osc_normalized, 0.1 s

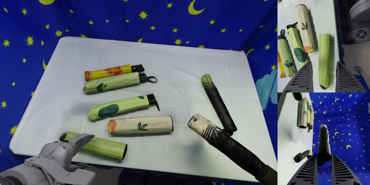R 190 -172 193, 95 30 -2, 3 -3 100, 43. L 293 313 97, 34 -15 -93, -91 21 -37, 79. Camera 243 165 578, 46 -3 -89, -2 -100 2

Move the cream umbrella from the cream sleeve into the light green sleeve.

[0.000, 0.000, 0.000, 0.000, 0.000, 0.000, 0.65, 0.030, -0.017, -0.106, -0.001, 0.006, -0.001, -0.34]
